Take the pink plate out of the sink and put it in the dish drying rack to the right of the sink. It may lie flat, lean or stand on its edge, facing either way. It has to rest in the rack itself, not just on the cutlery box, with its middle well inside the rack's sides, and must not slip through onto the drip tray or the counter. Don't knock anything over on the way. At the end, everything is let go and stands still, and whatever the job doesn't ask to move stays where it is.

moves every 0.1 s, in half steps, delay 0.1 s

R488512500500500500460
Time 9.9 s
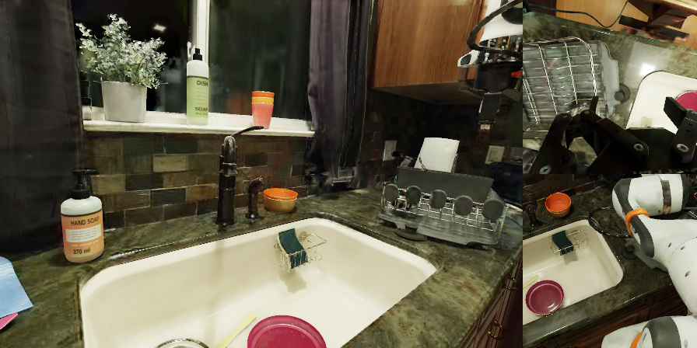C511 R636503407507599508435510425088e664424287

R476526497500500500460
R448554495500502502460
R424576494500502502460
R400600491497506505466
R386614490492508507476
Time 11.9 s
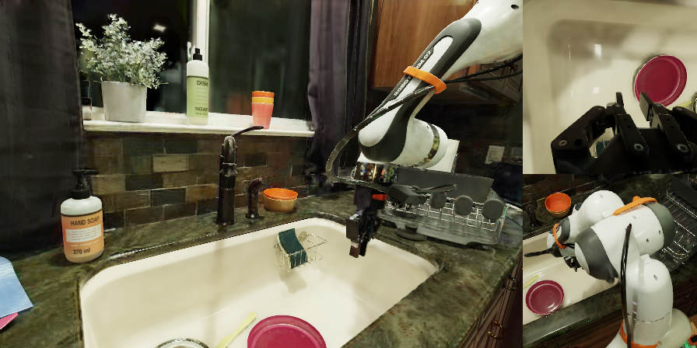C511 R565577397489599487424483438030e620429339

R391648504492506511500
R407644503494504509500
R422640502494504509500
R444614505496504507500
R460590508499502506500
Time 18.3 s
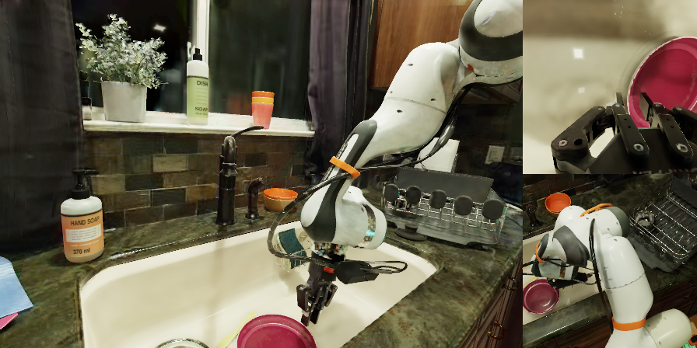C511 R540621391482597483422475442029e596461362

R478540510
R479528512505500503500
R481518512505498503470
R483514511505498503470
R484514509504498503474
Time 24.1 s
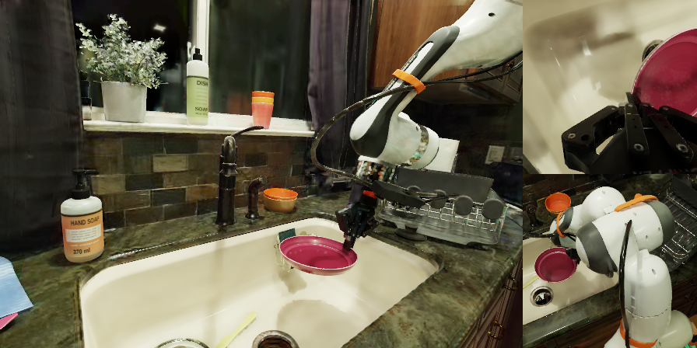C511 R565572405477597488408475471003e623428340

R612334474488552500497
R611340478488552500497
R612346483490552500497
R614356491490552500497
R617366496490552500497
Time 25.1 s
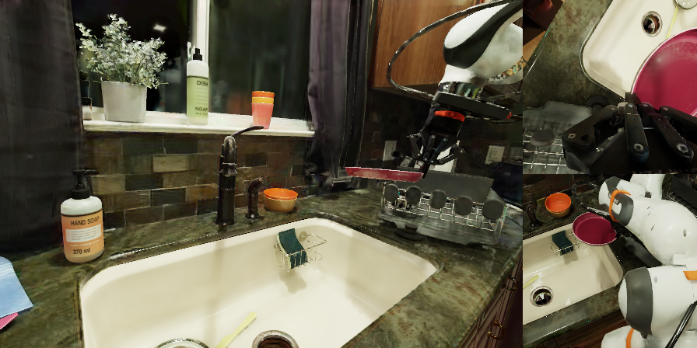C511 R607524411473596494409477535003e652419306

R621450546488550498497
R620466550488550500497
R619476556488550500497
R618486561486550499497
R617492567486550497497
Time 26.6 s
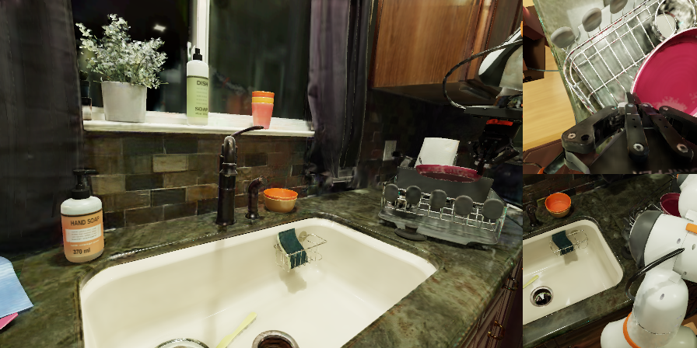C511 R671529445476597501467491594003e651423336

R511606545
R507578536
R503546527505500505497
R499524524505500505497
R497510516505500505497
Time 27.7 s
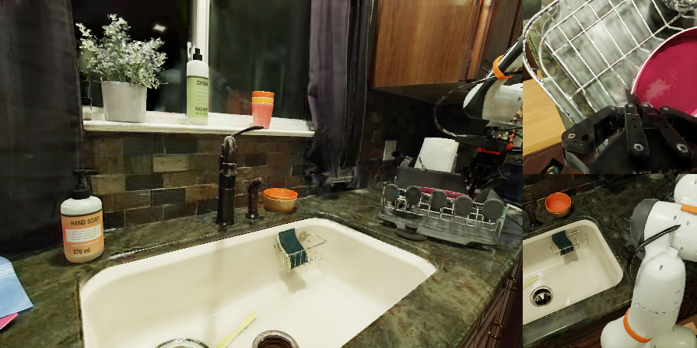C511 R674548451476597501470492595003e649430351

R493508505
R496506501
R496506497
R499504496
R499504496
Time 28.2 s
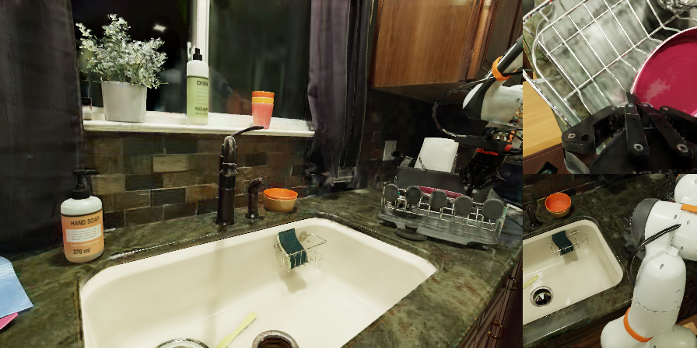C511 R673548453475597502470490595003e650430351

R499504496
R499504496
R499504496
R499504496
R499504496
R499504496
R499504496
R499504496500500500527
R499504496500500500527
R499502496500500500525
R504490503502500500515
R507468506502500500505
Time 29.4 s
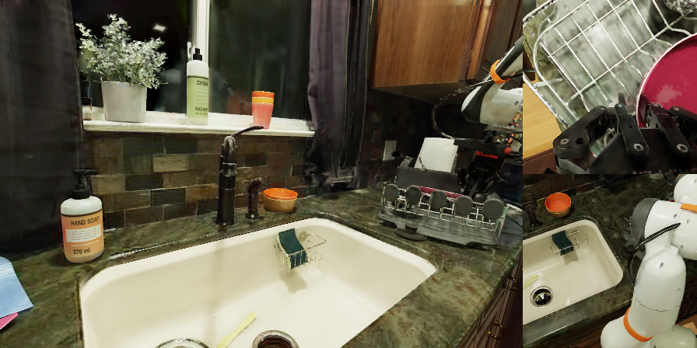C511 R673551451475597500470492595027e649430352

R511454506
R520420504502500500540
R527388499502500500540
R534360493500500500538
R539344490500502500528
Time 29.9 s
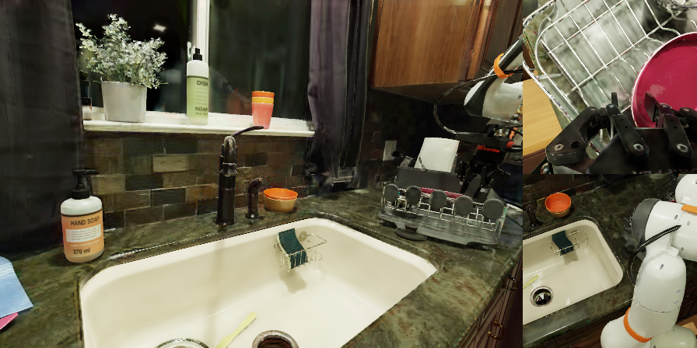C511 R675544453475597502469490594047e650429350

R535356487498504500518
R530376486496504499508
R521418486495504497500
R513450488495504497500
R508474489495504497500
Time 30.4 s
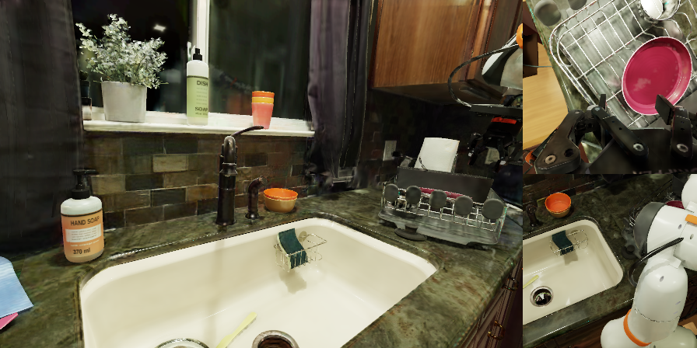C511 R679524453473596504468488594070e652426343

R506482489495504497500
R508482489495504497500
R508482489495504497500
R506482491
R503484495
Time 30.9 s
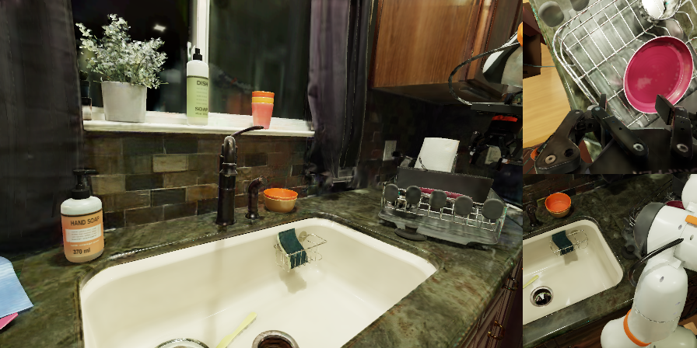C511 R680523452474597502469490595070e652426343

R501488496
R498494498
hold
hold
R498504500
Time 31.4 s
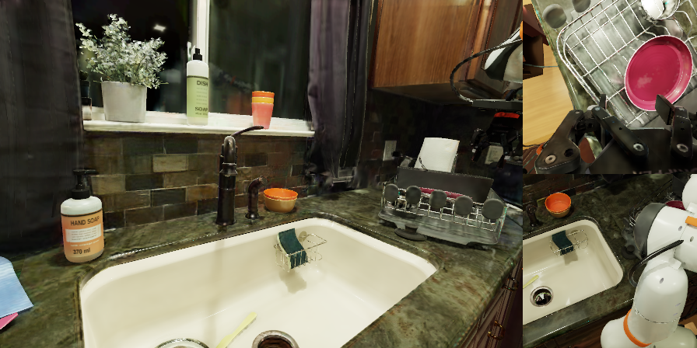C511 R681520452475597502470490595070e652426342

hold
hold
hold
hold
hold
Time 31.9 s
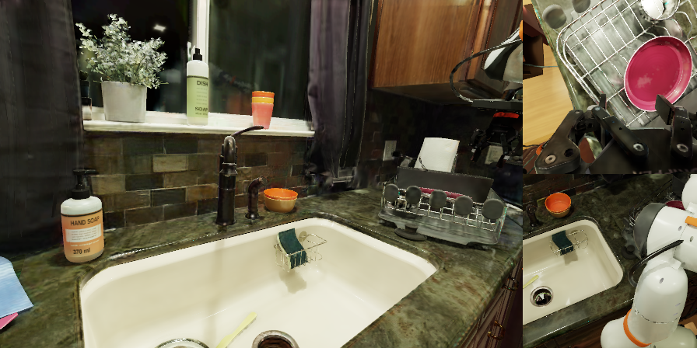C511 R680520452475597502470491595070e652426342

hold
hold
hold
hold
hold
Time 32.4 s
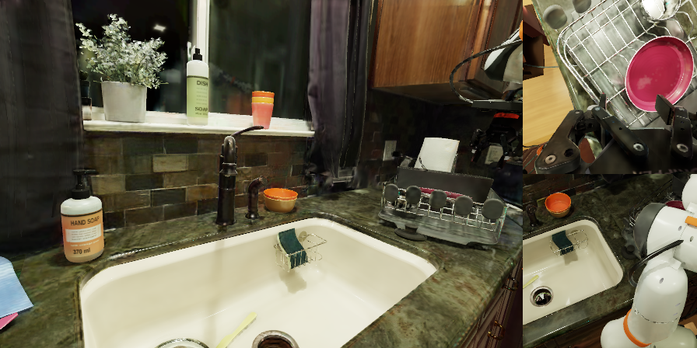C511 R680521451475597501470491595070e652426342

hold
hold
hold
hold
hold
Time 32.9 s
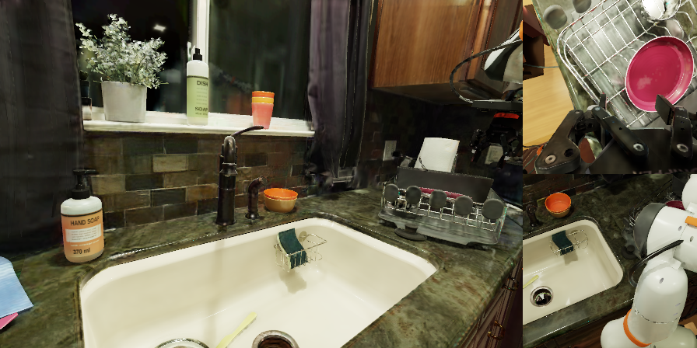C511 R680521451475597501470491595070e652426342

done
